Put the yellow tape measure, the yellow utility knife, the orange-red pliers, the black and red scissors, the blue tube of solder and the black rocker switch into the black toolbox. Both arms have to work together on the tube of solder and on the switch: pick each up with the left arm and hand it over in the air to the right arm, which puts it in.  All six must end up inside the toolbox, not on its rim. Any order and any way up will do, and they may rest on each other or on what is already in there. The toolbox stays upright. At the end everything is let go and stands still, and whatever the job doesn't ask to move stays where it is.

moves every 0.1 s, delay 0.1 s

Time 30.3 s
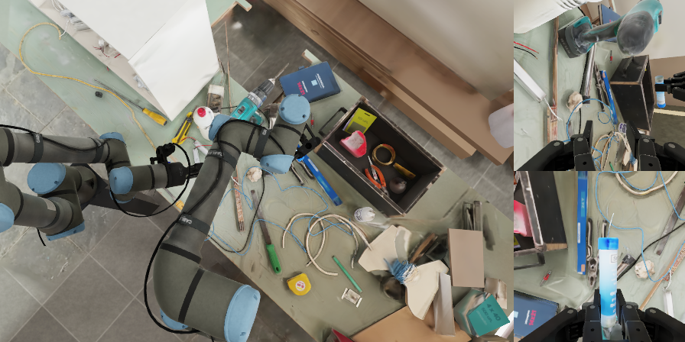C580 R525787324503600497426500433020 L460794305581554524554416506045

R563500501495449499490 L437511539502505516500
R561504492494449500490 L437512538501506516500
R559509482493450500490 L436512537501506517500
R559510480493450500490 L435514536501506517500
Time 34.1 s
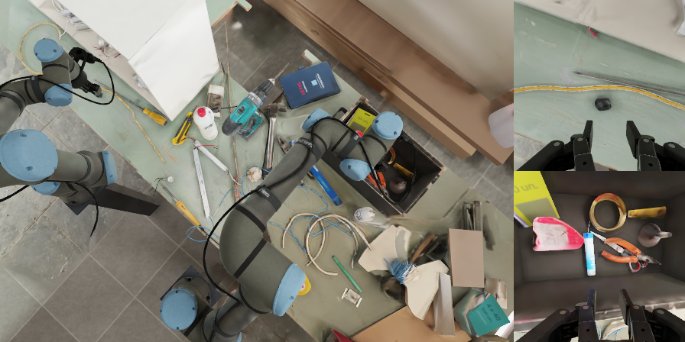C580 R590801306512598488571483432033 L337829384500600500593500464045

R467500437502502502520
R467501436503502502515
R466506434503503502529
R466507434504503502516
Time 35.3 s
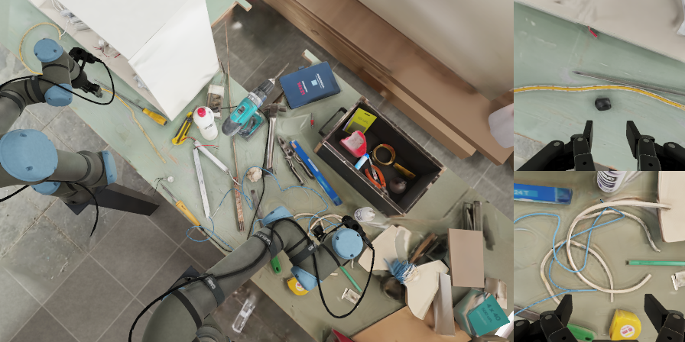C580 R553810236503600496563495423087 L337829384500600500593500464045

R467514436503502502500
R467514436502502502500
R472519446
R477524456
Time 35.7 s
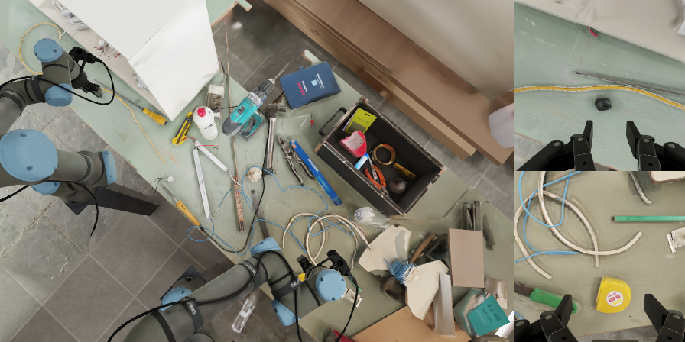C580 R541816212500600499561499421087 L337829384500600500593500464045

R487529475
R493529486
R499519497
R500508499
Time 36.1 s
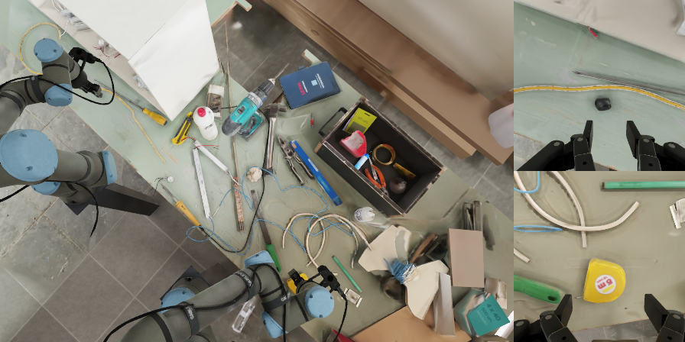C580 R536825203500600499561500421087 L337829384500600500593500464045

hold
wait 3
R500504500501508500500
R500509500501516500500
R499518500501517500500
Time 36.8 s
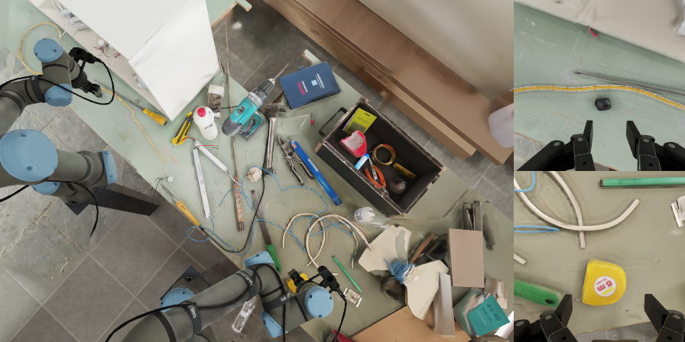C580 R536827203500600500557500418087 L337829384500600500593500464045

R499524500500513500500
R499530500500506500500
R499533500500503500500
R499527500
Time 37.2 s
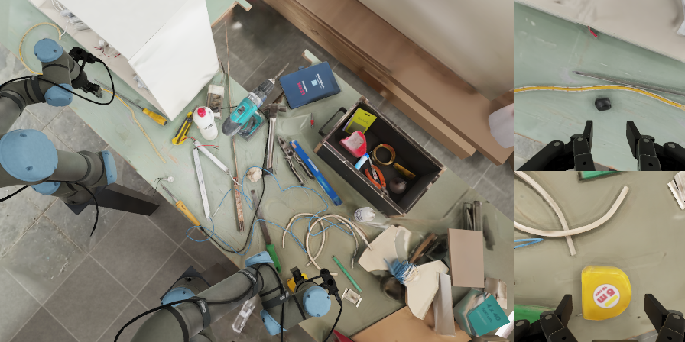C580 R536836203500600500544500410087 L337829384500600500593500464045

R499520500
R500510500500500500460
R499506500500500500460
R499501500500500500460
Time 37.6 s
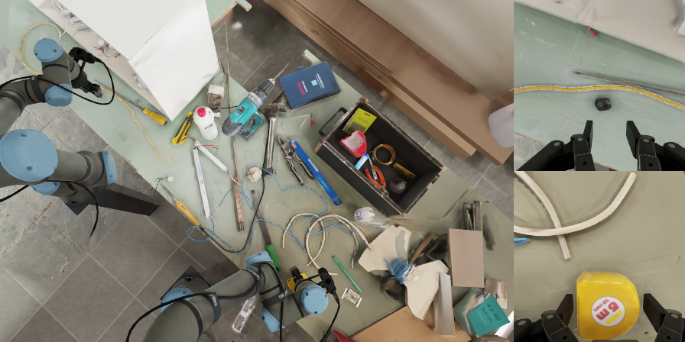C580 R536842203500600500544500410077 L337829384500600500593500464045

R499500500500500500460
R500500500
R500500500
R500499500500500500514
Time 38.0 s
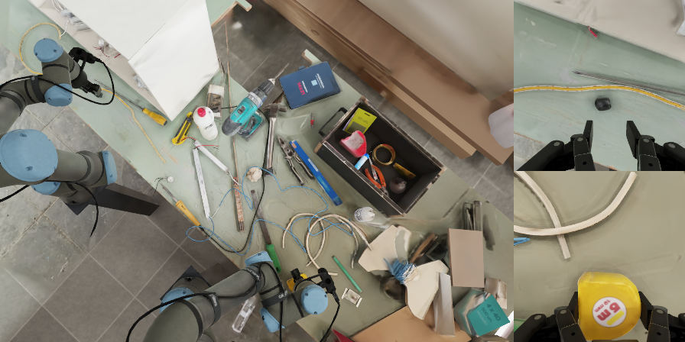C580 R536842203500600500544500410068 L337829384500600500593500464045

hold
hold
R500499500500500500494
R500499500500500500486
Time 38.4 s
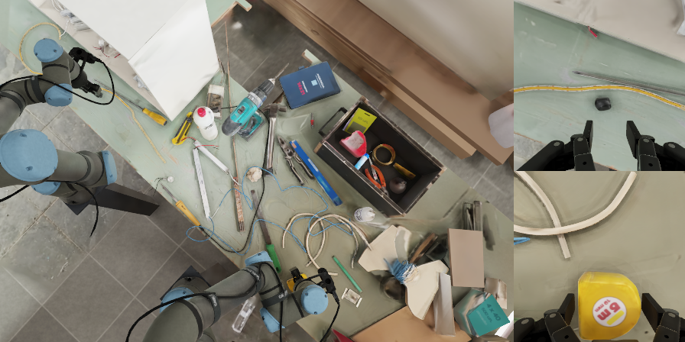C580 R536842203500600500544500410082 L337829384500600500593500464045

R500499500500500500487
hold
hold
R502486503500500500460 L498510502501493500500
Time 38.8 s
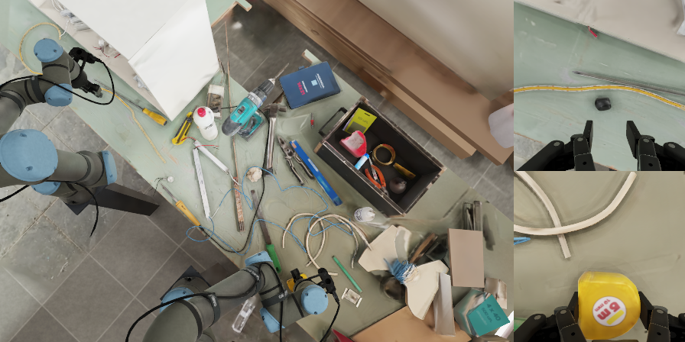C580 R536842203500600500544500410068 L337829384500600500593500464045

R504473506500500500460 L496519504501487499500
R515461521500500499460 L496529504500489499500
R523460535 L497531502500495499500
R534463550501499499490 L499526500
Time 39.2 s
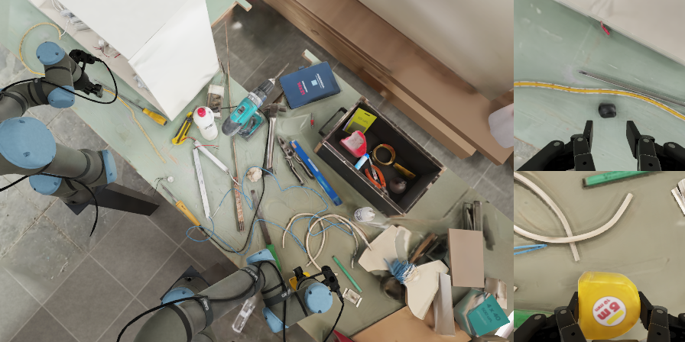C580 R539833207501600500544500410068 L336836385501600500597499475045

R537468555502499499490 L499518499
R540473559 L500508500500500500460
R540473560502499499490 L500505500500500500460
R540473560502499498490 L500501501500500500460
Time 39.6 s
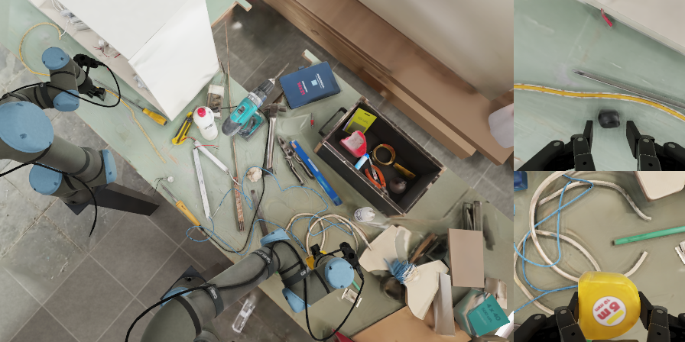C580 R553820227502600502545501411068 L335842385501600501597499475037

R540474560502498498490 L500500501500500500471
R540475560502498498490 L500500500500500500475
R541476560502498498490 L500500500500500500475
R541478560502499498490 L500492500500500500475
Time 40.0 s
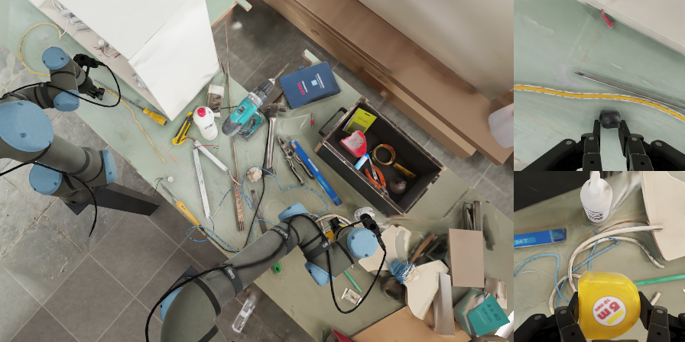C580 R568810249505600505547502412068 L335842385501600501597499475026

R541478561502499498490 L500483500
R541480561502498498490 L500478501
R541480562502498498490 L500479501
R542483562502498498490 L500488501
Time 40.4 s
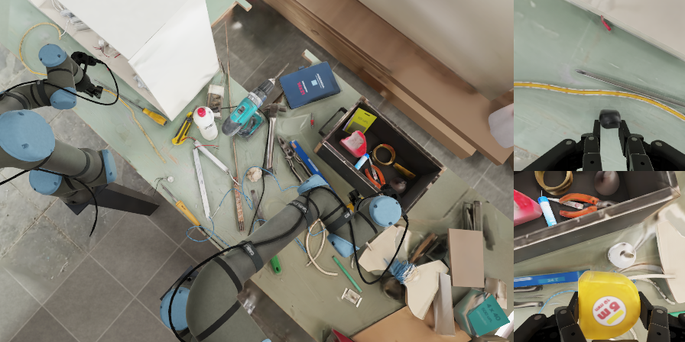C580 R583802271508599508549503413068 L336837385501600500597499475026

R542484562 L499494501
R542488563502499498490
R542490563
R542494562502499498490
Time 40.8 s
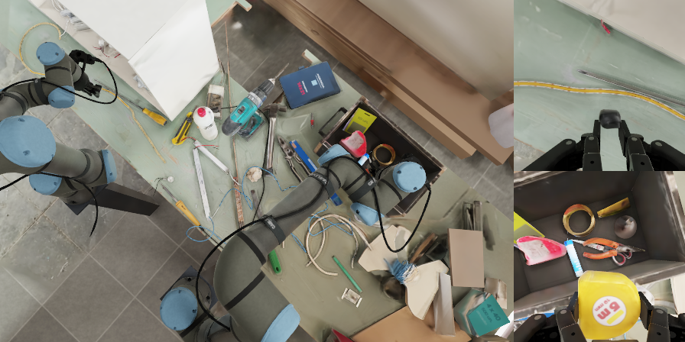C580 R599795294510599511551504414068 L335835385501600500597499475026

R542495561
R538499555501499499490
R534500550
R524514536
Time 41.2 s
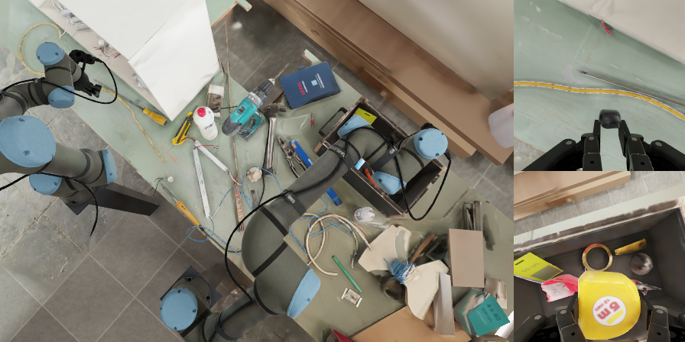C580 R614793315512598513552505415068 L335835385501600500597499475025

R518526528
R509548513
R505559507
R500566501
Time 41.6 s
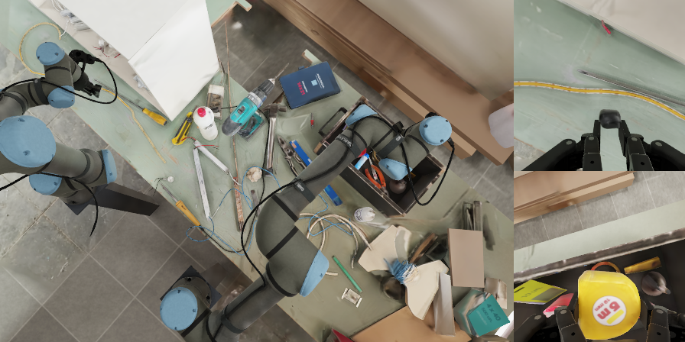C580 R620804324512598513552505415068 L335835385501600500597499475025

R501559501
R500551500
R500545500
R499532499
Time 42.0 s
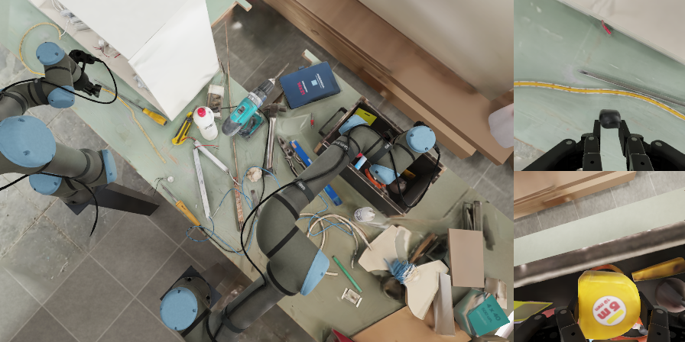C580 R620823324512598513552505415068 L335835385501600500597499475025

R499524499
R499513499500500500515
R500508500500500500515
R500505500500500500515
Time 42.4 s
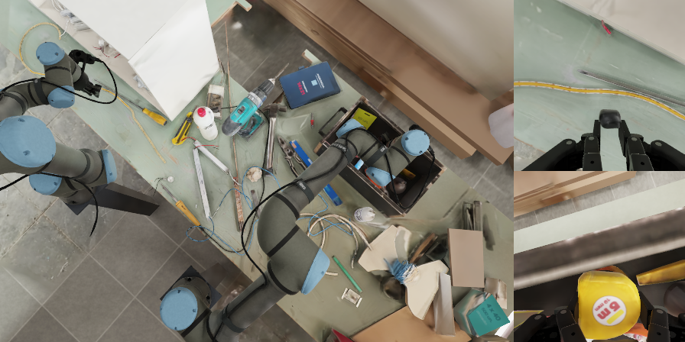C580 R620830324512598513552505415071 L335835385501600500597499475025

R500503500500500500509
R500503500
R499503500
R500502500
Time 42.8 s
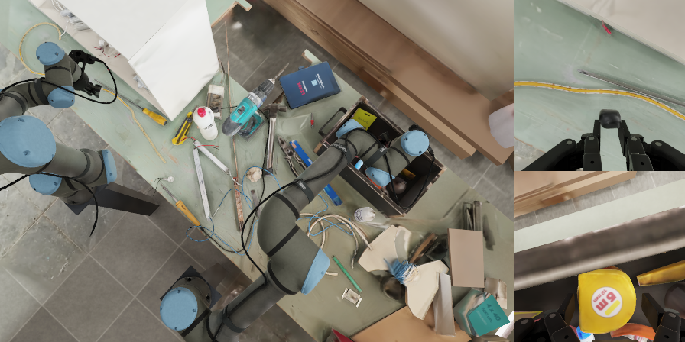C580 R620831324512598513552505415083 L335835385501600500597499475025

R500502500
R500502500
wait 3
R500487500 L502487497
R500472500 L504474494
R500447500 L516465480501502498490
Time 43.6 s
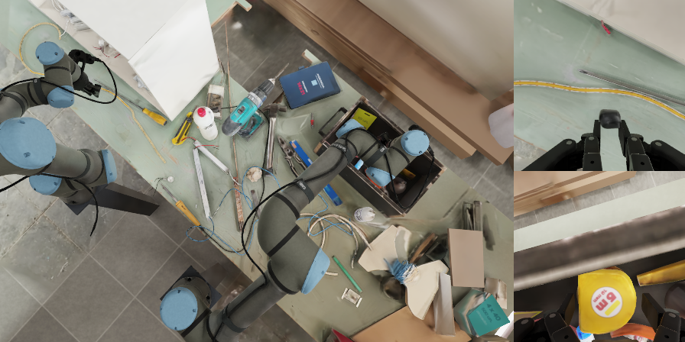C580 R620830324512598513552505415083 L336833385501600500597499475025

R500430500 L526468468501503496490
R498426500 L544474457503506492490
R495431499 L553479455504508489490
R477446496 L564483458505510486490
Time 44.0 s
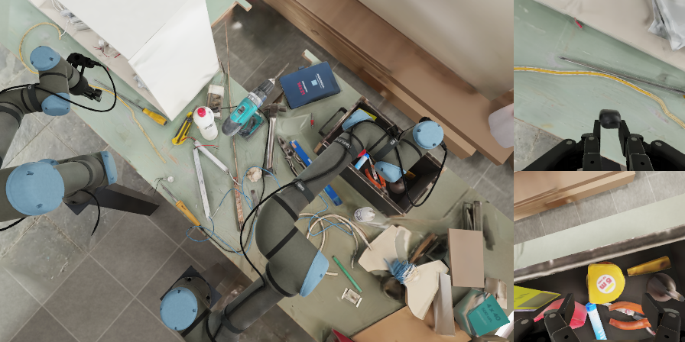C580 R619808324512599512552505415083 L346821374507600503595494471025

R461458493500501500500 L566483463506511485490
R441470488499502501493 L569483466507512483490
R434473487499504502493 L569483466509512482490
R427476485499505502485 L569485466510513481490
